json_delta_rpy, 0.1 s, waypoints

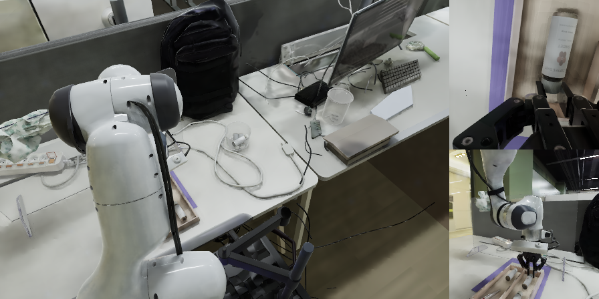R 518 -153 27, 3 0 -100, -16 99 0, 21. Camera -211 -25 981, 58 -33 -75, -50 -87 0

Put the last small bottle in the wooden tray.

{"arm": {"position": {"x": 0.8, "y": 1.9, "z": 1.7}, "rotation": {"roll": 0.2, "pitch": 0.2, "yaw": -0.3}, "grip": 0.00}}
